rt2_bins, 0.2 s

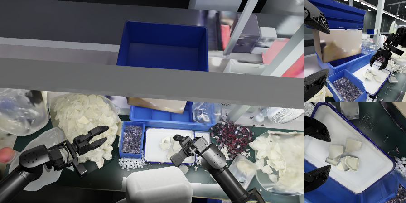R 401 -129 57, 26 24 -94, 68 64 35, 66. L 375 225 279, 58 -74 -32, -25 22 -94, 92. Camera 72 14 1265, 44 2 -90, 7 -100 1

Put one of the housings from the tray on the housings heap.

0 128 127 120 130 123 118 94 128 128 128 128 128 128 0
